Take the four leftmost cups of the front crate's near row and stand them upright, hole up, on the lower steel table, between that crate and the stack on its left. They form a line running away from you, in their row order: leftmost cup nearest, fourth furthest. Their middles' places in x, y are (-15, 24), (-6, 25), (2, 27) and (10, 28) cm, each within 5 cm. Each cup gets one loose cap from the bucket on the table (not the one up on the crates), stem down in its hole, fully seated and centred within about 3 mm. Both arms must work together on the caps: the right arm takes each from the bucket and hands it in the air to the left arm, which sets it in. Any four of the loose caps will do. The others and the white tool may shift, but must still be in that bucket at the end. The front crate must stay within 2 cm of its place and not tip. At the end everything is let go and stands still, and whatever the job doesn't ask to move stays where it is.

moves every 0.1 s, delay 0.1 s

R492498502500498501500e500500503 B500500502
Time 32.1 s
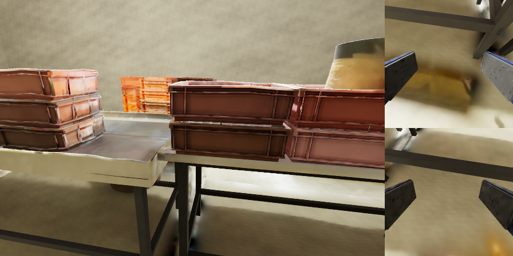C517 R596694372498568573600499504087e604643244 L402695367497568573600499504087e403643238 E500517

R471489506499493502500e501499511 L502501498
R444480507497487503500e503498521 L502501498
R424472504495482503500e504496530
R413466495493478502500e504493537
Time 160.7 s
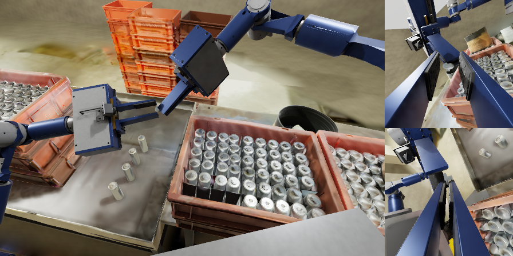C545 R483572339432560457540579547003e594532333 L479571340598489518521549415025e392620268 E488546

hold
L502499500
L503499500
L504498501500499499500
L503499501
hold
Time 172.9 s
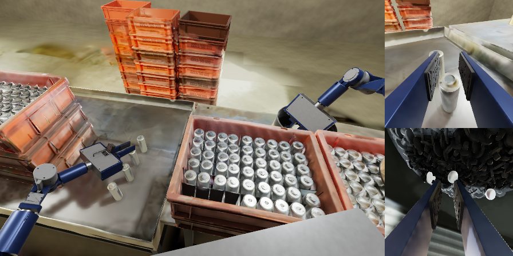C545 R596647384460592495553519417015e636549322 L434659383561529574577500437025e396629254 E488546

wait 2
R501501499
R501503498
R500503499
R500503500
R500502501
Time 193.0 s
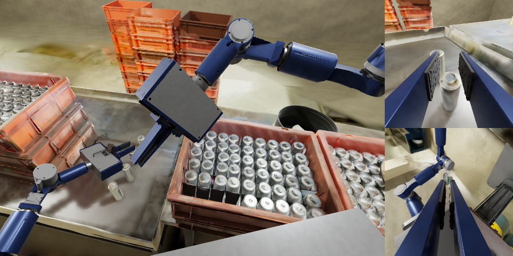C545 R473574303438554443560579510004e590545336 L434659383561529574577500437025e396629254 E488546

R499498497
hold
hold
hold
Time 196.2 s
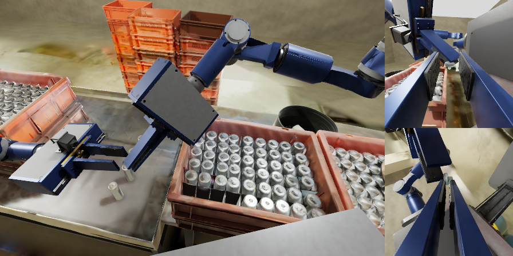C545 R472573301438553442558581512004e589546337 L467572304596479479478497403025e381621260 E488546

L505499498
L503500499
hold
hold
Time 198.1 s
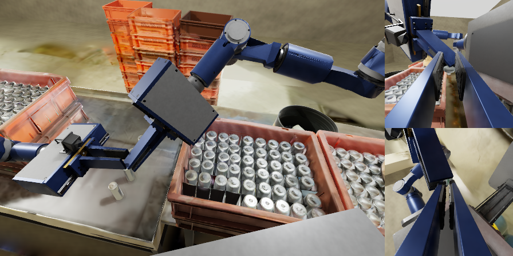C545 R472573301438553442558581512004e589546337 L470571304596479479478496403014e382622260 E488546

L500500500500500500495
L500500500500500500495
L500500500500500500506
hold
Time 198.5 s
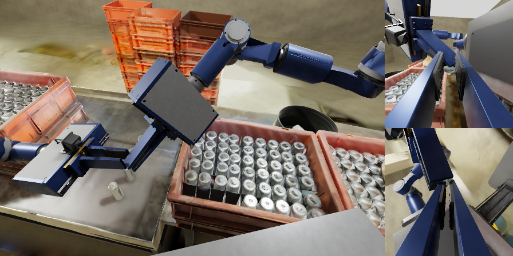C545 R472573301438553442558581512004e589546337 L470571304596479479478496403014e382622260 E488546

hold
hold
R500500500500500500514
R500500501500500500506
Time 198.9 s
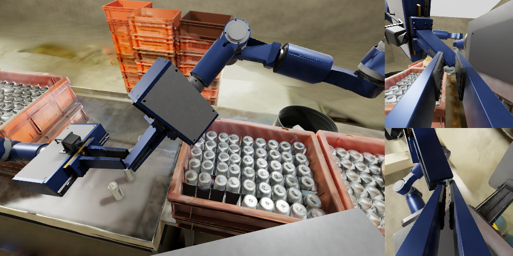C545 R472573301438553442558581512008e589546337 L470571304596479479478496403014e382622260 E488546

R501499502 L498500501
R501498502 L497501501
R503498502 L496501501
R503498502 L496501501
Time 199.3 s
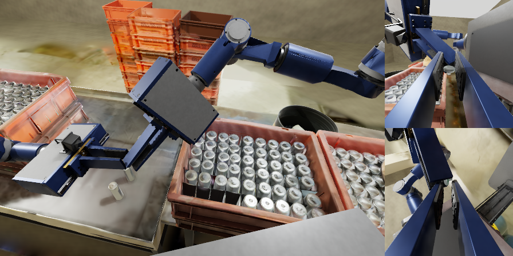C545 R472573301438553442558581512010e589546337 L470572304596479479478496403014e382622260 E488546

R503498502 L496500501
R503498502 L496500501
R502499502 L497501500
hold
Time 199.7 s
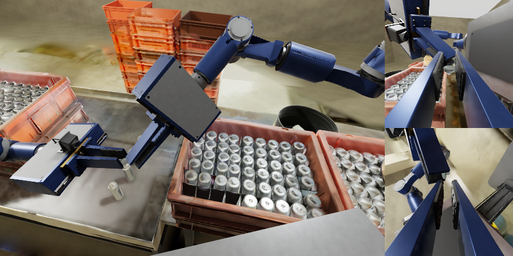C545 R473572302438553442558581512010e590546337 L468572304596479479478496403014e381621260 E488546

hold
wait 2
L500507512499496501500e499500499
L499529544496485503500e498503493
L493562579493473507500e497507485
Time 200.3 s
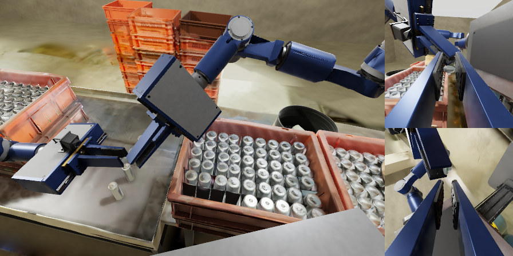C545 R474572302438553442558581512010e590546337 L468575309597480485483494402014e381622258 E488546

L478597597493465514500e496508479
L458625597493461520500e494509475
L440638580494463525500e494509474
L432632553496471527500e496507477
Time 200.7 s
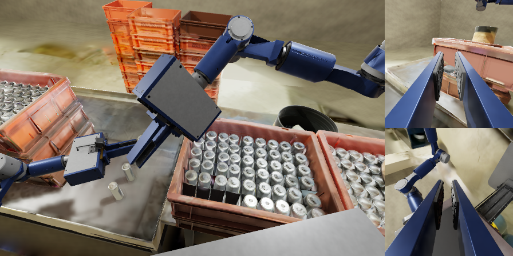C545 R474572302438553442558581512010e590546337 L455619348593503537537489408014e379625250 E488546

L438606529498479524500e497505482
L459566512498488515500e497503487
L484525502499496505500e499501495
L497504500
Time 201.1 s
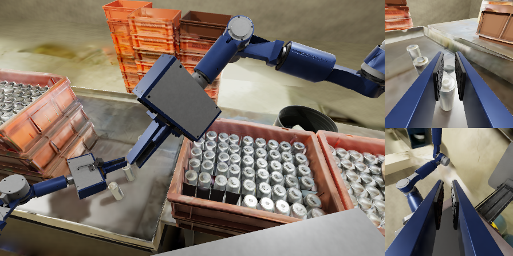C545 R474572302438553442558581512010e590546337 L433657360575529559562500422014e378627243 E488546

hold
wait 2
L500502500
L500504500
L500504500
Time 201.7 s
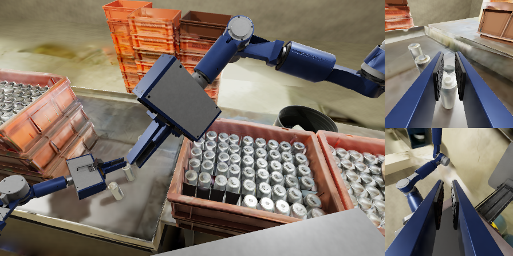C545 R474572302438553442558581512010e590546337 L432658360575530560562501422014e378627243 E488546

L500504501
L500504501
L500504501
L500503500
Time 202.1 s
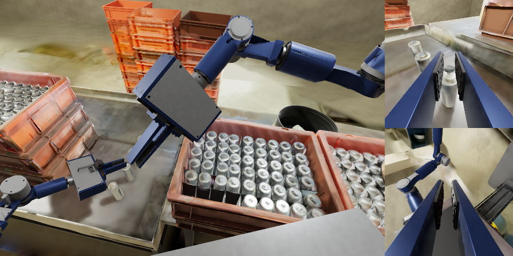C545 R474572302438553442558581512010e590546337 L432660361574530560563501422014e378627243 E488546

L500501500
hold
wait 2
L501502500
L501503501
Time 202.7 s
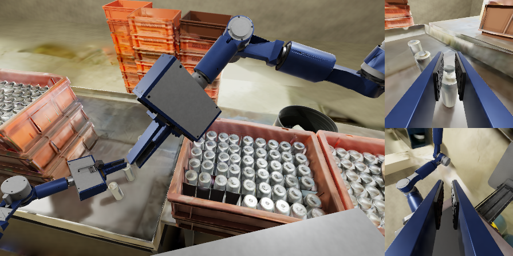C545 R474572302438553442558581512010e590546337 L432660361574530560563501422014e379627243 E488546

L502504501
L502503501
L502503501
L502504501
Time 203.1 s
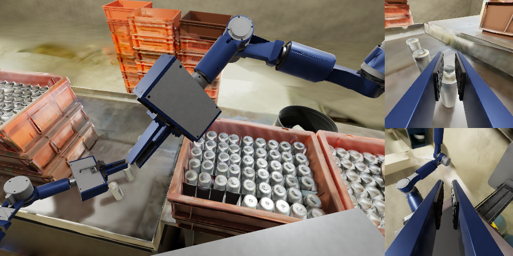C545 R474572302438553442558581512010e590546337 L433662361574530560563501422014e379628244 E488546

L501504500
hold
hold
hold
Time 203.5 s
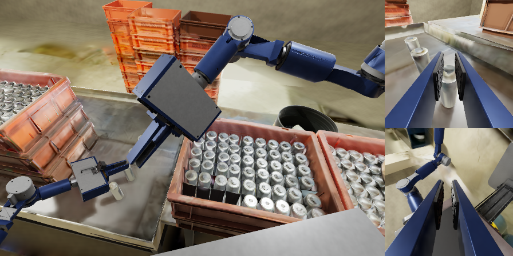C545 R474572302438553442558581512010e590546337 L433663361574530560562501422014e380628244 E488546

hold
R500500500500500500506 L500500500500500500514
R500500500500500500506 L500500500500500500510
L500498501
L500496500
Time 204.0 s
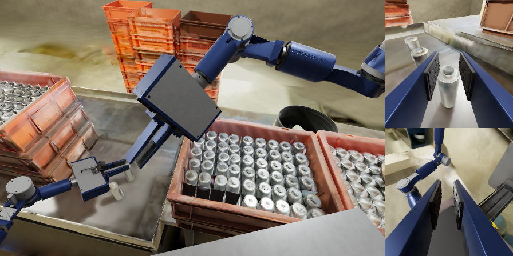C545 R474572302438553442558581512015e590546337 L433663361574530560562501422025e380628244 E488546

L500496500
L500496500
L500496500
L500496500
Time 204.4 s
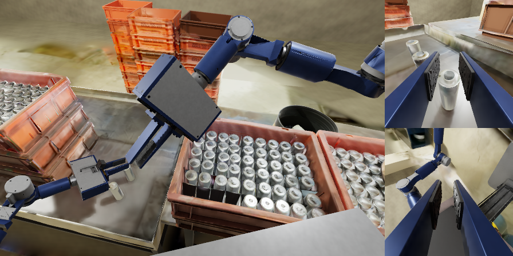C545 R474572302438553442558581512015e590546337 L433661361575529560563500422025e380628244 E488546

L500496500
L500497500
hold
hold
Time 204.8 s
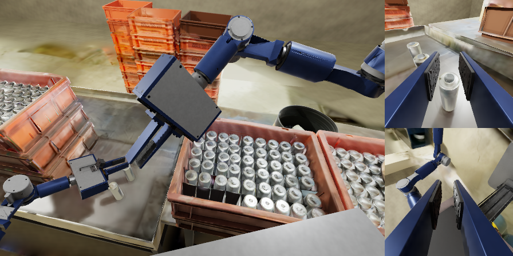C545 R474572302438553442558581512015e590546336 L433659361575529560563500422025e379628244 E488546

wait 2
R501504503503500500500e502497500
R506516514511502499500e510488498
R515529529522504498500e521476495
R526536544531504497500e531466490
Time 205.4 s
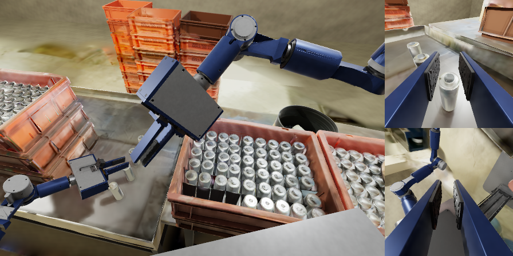C545 R476577307437560450559578520015e594542335 L433659361575529560563500422025e379628244 E488546

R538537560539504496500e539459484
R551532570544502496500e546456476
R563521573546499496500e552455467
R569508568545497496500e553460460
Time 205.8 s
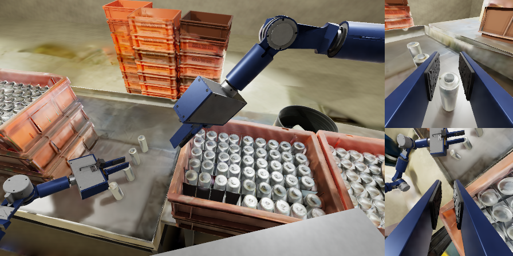C545 R494592333440580495563551558015e611526327 L433659361575529560563500422025e379628244 E488546

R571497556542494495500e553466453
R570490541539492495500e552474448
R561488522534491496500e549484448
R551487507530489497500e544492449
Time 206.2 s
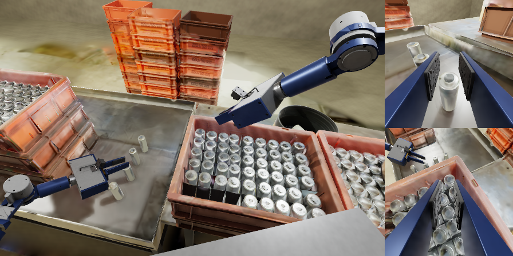C545 R524591354444573538558502582015e633512308 L434659361575529560563500422025e379628244 E488546

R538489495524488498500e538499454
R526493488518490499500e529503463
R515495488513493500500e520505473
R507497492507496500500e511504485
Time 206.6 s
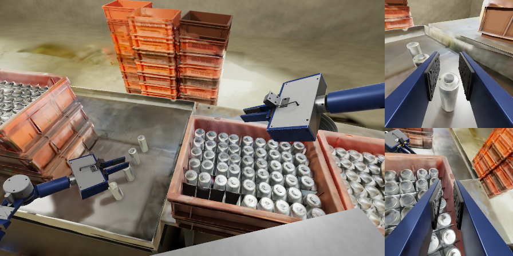C545 R538588352438560551544472586015e647511291 L434659361575529560563500422025e379628244 E488546

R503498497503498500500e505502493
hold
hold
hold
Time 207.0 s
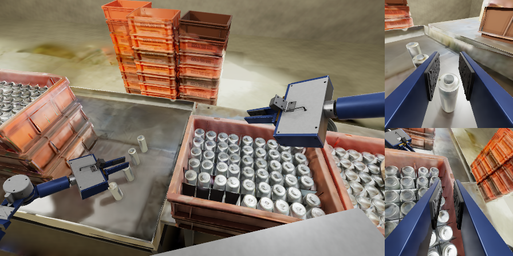C545 R540587350437558552541468586015e650512287 L434659361575529560563500422025e379628244 E488546

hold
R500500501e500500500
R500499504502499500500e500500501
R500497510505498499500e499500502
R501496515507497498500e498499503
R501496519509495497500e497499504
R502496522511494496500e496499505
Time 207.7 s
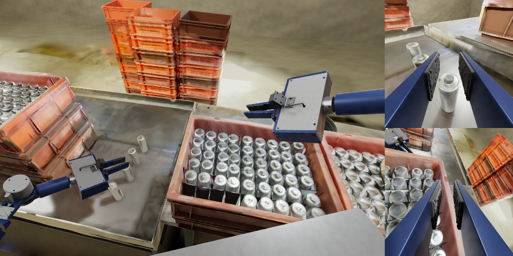C545 R540585355436554554537460584015e649512288 L434659361575529560563500422025e379628244 E488546

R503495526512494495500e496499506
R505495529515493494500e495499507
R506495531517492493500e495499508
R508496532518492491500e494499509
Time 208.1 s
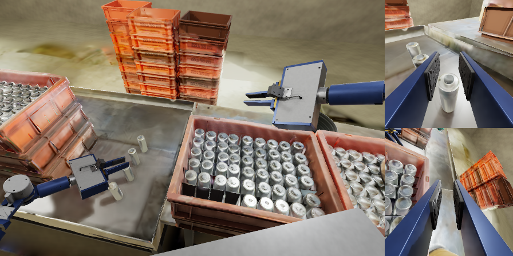C545 R541583367434548558524441577015e647511291 L434659361575529560563500422025e379628244 E488546

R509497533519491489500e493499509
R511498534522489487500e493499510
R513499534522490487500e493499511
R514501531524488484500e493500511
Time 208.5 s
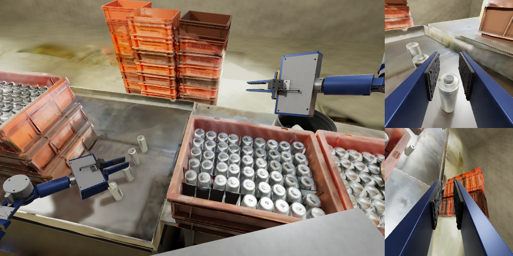C545 R546581382433541562501417556015e644511295 L434659361575529560563500422025e379628244 E488546

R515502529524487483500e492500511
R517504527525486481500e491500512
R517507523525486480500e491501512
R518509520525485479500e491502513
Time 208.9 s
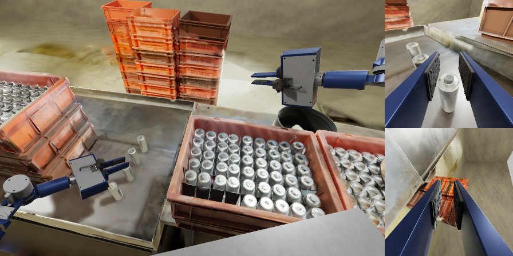C545 R553582394431535563469407518015e641511300 L434659361575529560563500422025e379628244 E488546

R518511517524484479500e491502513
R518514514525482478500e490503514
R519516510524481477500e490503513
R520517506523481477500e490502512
